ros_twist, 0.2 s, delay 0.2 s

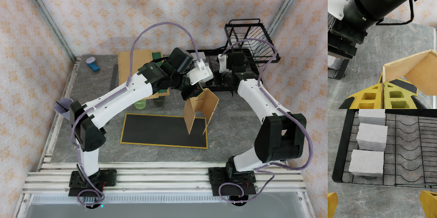R 421 -272 184, 68 6 -73, 11 -99 2, 94. L 276 -153 282, 16 -75 -64, -97 -24 4, 2. Camera -131 -2 854, 49 -1 -87, -2 -100 0

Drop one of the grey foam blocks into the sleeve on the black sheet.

right_twist: {linear: {x: 0.033, y: 0.001, z: -0.080}, angular: {x: 0.01, y: -0.02, z: -0.02}}
right_gripper: {position: 0.095}
left_twist: {linear: {x: 0.000, y: 0.003, z: -0.068}, angular: {x: 0.04, y: 0.01, z: -0.09}}
left_gripper: {position: 0.000}
